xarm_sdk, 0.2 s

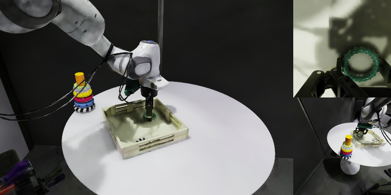R 714 65 15, 0 0 -100, 71 71 0, 65. Camera 183 -484 522, 60 64 -47, 73 -68 0
arm.set_servo_cartesian([714.0, 65.4, 14.7, 179.8, 0.1, 135.1])
arm.set_gripper_position(629)

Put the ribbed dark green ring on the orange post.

arm.set_servo_cartesian([693.0, 94.7, 75.2, 180.4, -0.2, 135.2])
arm.set_gripper_position(412)
